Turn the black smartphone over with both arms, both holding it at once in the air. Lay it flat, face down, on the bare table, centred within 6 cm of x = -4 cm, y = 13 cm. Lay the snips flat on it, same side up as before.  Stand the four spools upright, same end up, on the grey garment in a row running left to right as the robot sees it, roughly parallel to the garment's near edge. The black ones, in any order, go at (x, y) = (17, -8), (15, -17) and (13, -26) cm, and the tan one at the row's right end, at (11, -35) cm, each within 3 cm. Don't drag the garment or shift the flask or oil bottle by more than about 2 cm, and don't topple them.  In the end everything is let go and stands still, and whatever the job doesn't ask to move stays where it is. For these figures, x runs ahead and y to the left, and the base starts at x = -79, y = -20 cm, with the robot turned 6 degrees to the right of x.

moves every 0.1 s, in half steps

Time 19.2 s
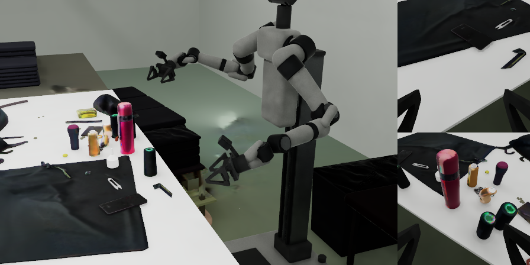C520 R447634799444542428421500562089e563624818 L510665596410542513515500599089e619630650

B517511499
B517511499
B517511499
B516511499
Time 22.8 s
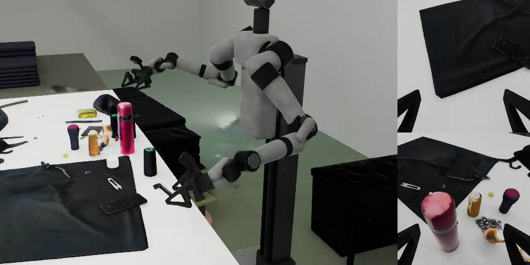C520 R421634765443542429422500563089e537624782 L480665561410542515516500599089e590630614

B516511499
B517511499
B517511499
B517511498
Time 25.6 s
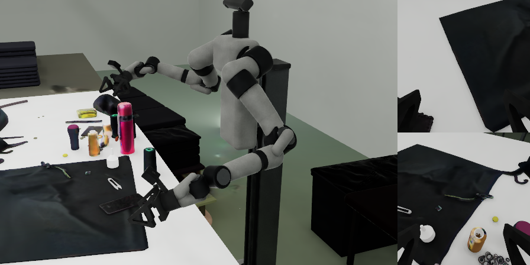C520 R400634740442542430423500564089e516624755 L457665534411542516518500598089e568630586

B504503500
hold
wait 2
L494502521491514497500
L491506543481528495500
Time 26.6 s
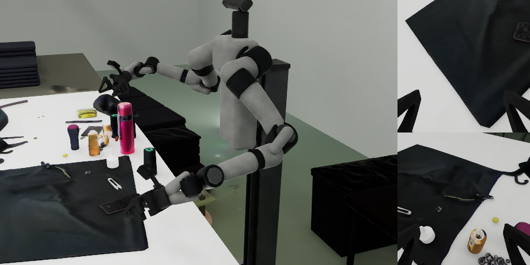C520 R400634739442542430423500564089e516624754 L454670547421552532547518587089e567626581

L483502558474540495500
L485504558474540495500
L486504555474538495500
L486504557476538496500
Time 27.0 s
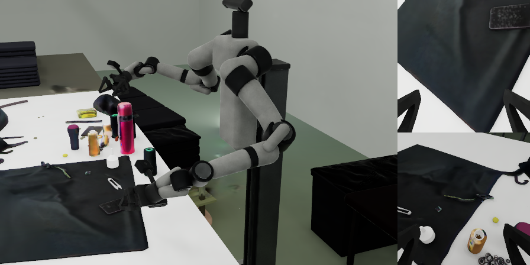C520 R400634739442542430423500564089e516624754 L452673559433562541568529567089e564622577

L485504558476538496500
L486502557475538497500
L486502557474540497500
L486504557474540495500
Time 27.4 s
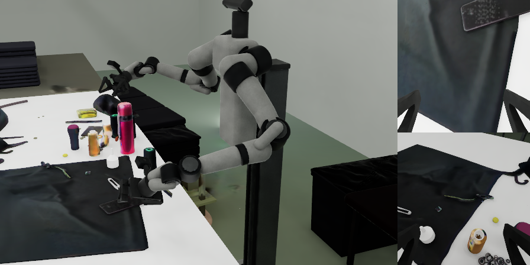C520 R400634739442542430423500564089e516624754 L450676570447572546584535541089e560620574

L483502558476538496500
L482500555475538497500
L482500560475538497500
L482502561476538496500
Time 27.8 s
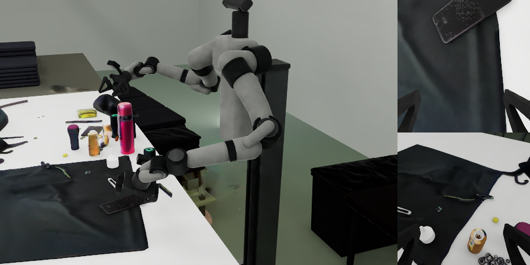C520 R400634739442542430423500564089e516624754 L448678581463582543593536512089e553618573

L480502561476538496500
L481500559478538496500
L482502555478538496500
L482504555476538496500
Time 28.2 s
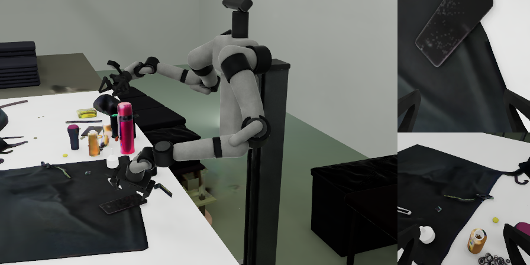C520 R400634739442542430423500564089e516624754 L445681592477590537593532482089e545618574

L481504559476538496500
L481502559476538496500
L481504557476538496500
L481506557476538496500
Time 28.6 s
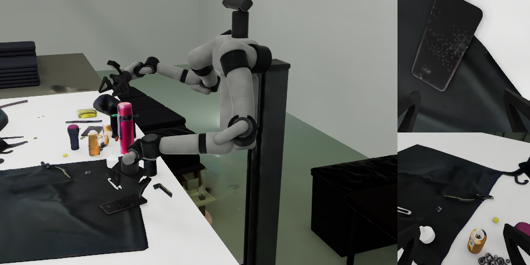C520 R400634739442542430423500564089e516624754 L443683602489596525586522453089e535618577

L481508557476538496500
L481508559478538496500
L481510557478538496500
L482514555476538496500e436482530
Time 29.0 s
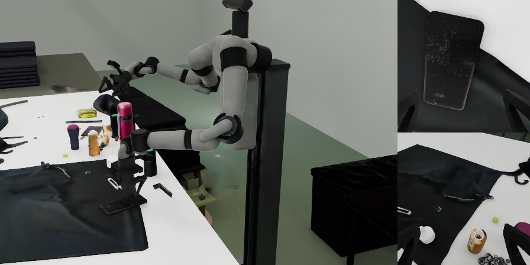C520 R400634739442542430423500564089e516624754 L440688613498599511571509430089e525618583

L483520545476536496500e440480529
L483522534478534496500
L485508518489520500500
L493498514497508501500
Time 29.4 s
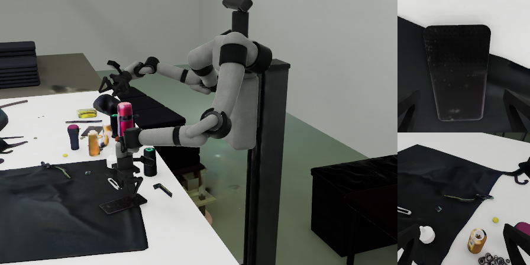C520 R400634739442542430423500564089e516624754 L439692618501600499558499419089e517616588

L495494507
L497494503
L499494504
L499494504
L499494502
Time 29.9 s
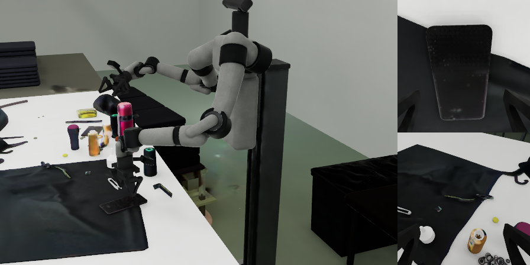C520 R400634739442542430423500564089e516624754 L438692618501600499558499418089e517616588

L500496500
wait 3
L500504500
L502510501
L503512503
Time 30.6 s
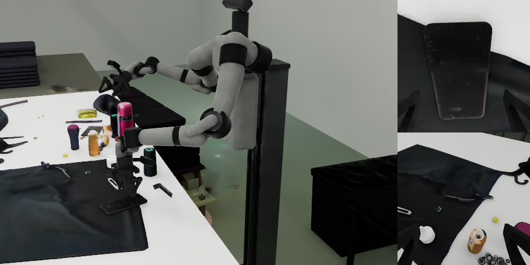C520 R400634739442542430423500564089e516624754 L438692617500600498557498418089e517616588

L504514506503498499500
L504516508
L504514508
L502512505
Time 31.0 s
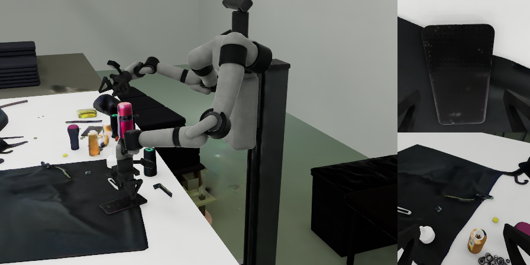C520 R400634739442542430423500564089e516624754 L438695618500600498558498418089e516617589

L502514505502496501500
L502514505
L504514506e497496503
L501514504e494496504
